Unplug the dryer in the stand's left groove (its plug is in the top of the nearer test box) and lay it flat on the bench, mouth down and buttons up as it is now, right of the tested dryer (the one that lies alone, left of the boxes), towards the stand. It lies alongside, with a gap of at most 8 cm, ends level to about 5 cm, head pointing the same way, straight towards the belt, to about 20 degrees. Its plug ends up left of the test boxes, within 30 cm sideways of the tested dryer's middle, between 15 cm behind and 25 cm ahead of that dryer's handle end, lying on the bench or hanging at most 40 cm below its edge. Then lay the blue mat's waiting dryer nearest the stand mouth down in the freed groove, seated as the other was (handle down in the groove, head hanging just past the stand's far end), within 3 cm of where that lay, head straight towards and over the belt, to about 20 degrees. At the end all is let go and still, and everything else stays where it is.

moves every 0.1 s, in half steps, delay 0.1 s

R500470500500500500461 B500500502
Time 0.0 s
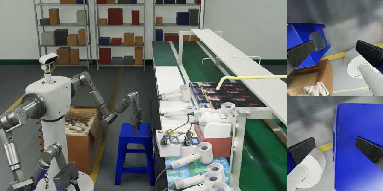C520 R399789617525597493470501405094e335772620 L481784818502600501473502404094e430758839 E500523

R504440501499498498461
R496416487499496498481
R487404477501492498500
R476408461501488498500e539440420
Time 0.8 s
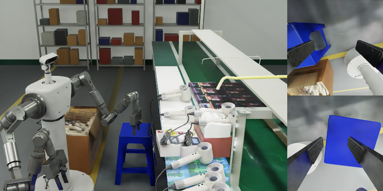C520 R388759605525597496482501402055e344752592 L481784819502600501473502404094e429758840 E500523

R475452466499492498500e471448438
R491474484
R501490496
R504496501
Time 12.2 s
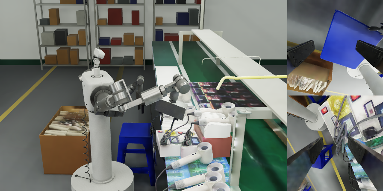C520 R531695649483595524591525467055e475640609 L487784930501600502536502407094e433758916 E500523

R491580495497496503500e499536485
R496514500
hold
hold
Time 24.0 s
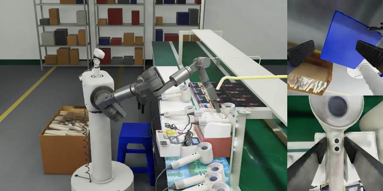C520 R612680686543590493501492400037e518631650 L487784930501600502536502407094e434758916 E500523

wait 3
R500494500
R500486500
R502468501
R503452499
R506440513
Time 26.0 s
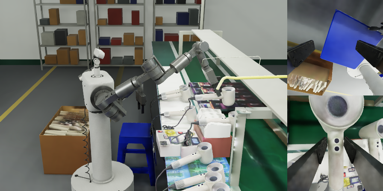C520 R613659701545589493501491400037e520621669 L487784930501600502536502407094e433758916 E500523

R406496621512492513490e491482518
R359496651511488521490e489474534
R323498652506488525490e486472539
R303502630497490525490e485470541
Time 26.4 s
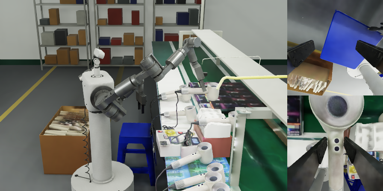C520 R589659726535594502506500400037e517617673 L487784930501600502536502407094e434758916 E500523

R304506594491490524490e482472538
R324508557486492520490e483474534
R364506529486494514490e486480527
R419502511491496507490e490488516
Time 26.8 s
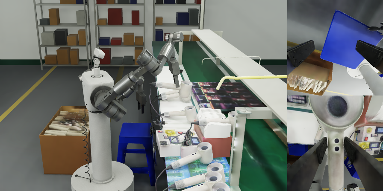C520 R550660745519598497512494401037e514612680 L487784930501600502536502407094e433758916 E500523

R471500502e495496507
R496500500
hold
hold
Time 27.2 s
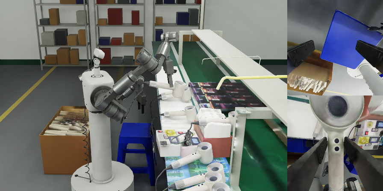C520 R543660745517598494513492401037e513610682 L487784930501600502536502407094e433758916 E500523

hold
hold
hold
hold
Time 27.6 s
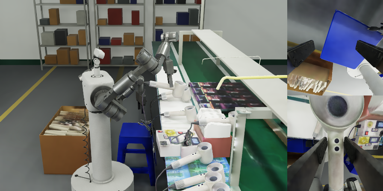C520 R543660745517598494513492401037e513610682 L487784930501600502536502407094e433758916 E500523

R505508498498502499490e504502501
R521532495494510493490e509508503
R537562492490518486490e518516504
R550588486489522479490e526526503
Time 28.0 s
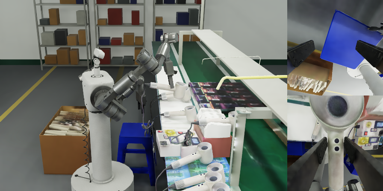C520 R545664745521597490508489401037e514612682 L487784930501600502536502407094e433758916 E500523

R557606483488524474490e531532503
R558618481489522472490e534536506
R552622481491516471490e534538506
R542620484496512471490e535540504
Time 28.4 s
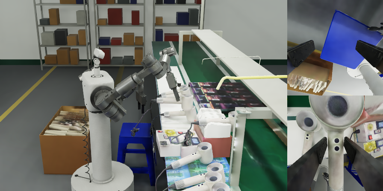C520 R557688741537590478487482403037e521618683 L487784930501600502536502407094e434758916 E500523

R530614488499506474490e532540505
R518602492501502479490e528536504
R508586496504500484490e522532504
R501566498504498489490e516524502
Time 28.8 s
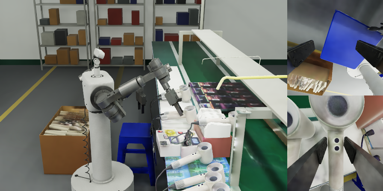C520 R563712739552582476479485403037e527626684 L487784930501600502536502407094e433758916 E500523

R498538499504498495490e509514499
R498514499e503506497
hold
hold
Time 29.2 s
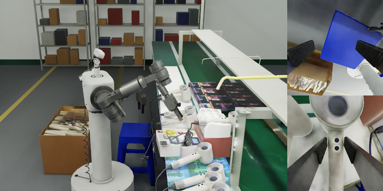C520 R563718739555581478480488403037e529629684 L487784930501600502536502407094e433758916 E500523

hold
hold
hold
hold
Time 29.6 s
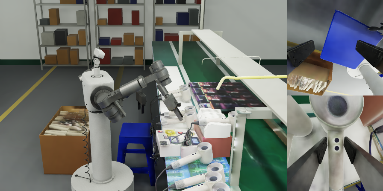C520 R563718739555581478479488403037e529629684 L487784930501600502536502407094e433758916 E500523

hold
R500500500500500500519
R500500500500500500519
R500500500500500500512
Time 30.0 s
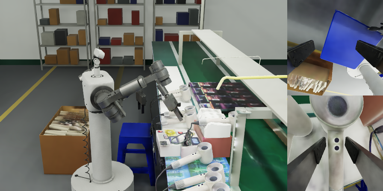C520 R563718739555581478480488403049e529629684 L487784930501600502536502407094e433758916 E500523

hold
hold
hold
R486478503
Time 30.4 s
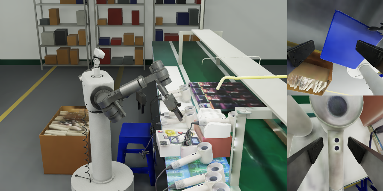C520 R563718739555581478480488403056e529629684 L487784930501600502536502407094e433758916 E500523

R471456509
R469438491501490503500
R469428469502482505500
R478430445506478507500
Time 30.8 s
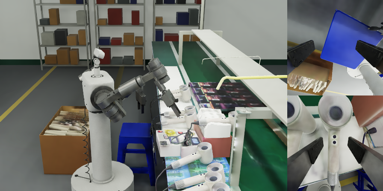C520 R558709738555582482485488402056e525625678 L487784930501600502536502407094e433758916 E500523

R486438429505474508500
R490440424507474509500
R489438426507472509500
R487440425507474509500
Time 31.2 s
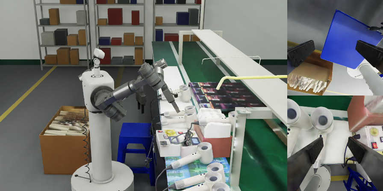C520 R554695723551586495507490401056e514626651 L487784930501600502536502407094e433758916 E500523

R487440425507474511500
R489442426507474511500
R488442427507474509500e449538426
R489454443506480507500e459528449
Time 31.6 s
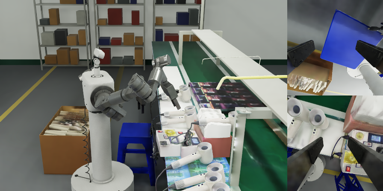C520 R552682707544590509530495405056e504634630 L487784930501600502536502407094e433758916 E500523

R493466457504486506500
R498482478503494503500
R499496496
hold
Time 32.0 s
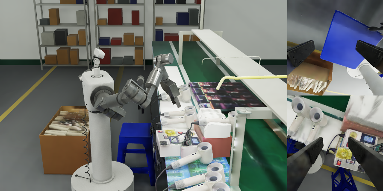C520 R550676699539591515537499407056e498638623 L487784930501600502536502407094e434758916 E500523

hold
hold
hold
hold
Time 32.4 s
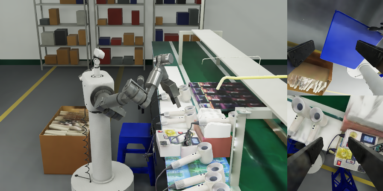C520 R550676699539591515537499407056e498638623 L487784930501600502536502407094e434758916 E500523

hold
hold
hold
hold
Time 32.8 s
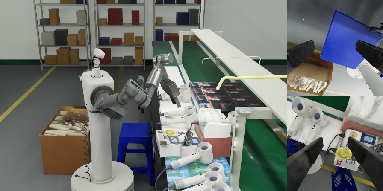C520 R550676699539591515537499407056e498638623 L487784930501600502536502407094e434758916 E500523

hold
hold
hold
hold
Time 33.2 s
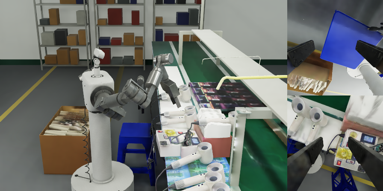C520 R550676699539591515537499407056e498638623 L487784930501600502536502407094e434758916 E500523

hold
hold
hold
hold
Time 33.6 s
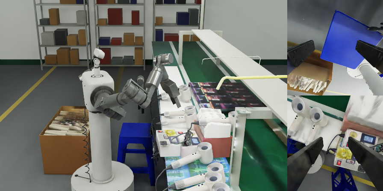C520 R550676699539591515537499407056e498638623 L487784930501600502536502407094e434758916 E500523

hold
hold
hold
hold
